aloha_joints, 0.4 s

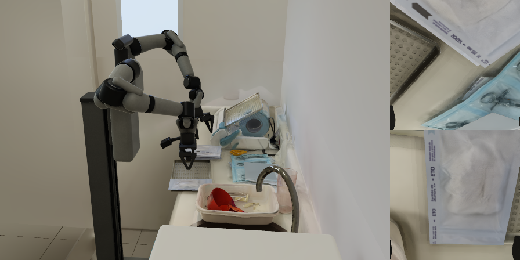R joints -47 83 -55 -128 -49 -55 -55, 300 -233 126, 2 0 -100, -8 100 0, 81. L joints -96 45 -106 -117 -82 -34 -23, 342 79 137, 33 -12 -93, 71 68 16, 82. Camera 463 -1760 829, -8 94 -34, 100 9 0
[-1.683, 0.793, -1.856, -2.034, -1.431, -0.590, -0.399, 0.91, -0.817, 1.446, -0.953, -2.235, -0.854, -0.956, -0.962, 0.90]

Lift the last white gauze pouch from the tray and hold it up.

[-1.741, 0.731, -1.851, -2.030, -1.701, -0.631, -0.193, 0.92, -0.737, 1.367, -0.989, -2.219, -0.914, -0.884, -0.997, 0.89]
